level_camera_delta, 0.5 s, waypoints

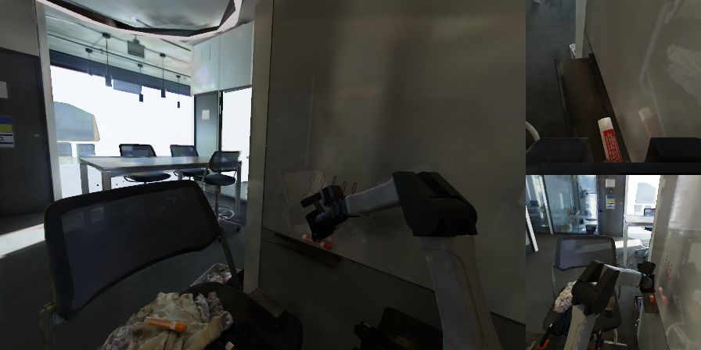R 224 360 771, -28 60 75, 82 -25 51, 13. Camera 537, 1 15 99, 100 -5 0

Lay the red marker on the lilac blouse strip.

R332514398488489511487
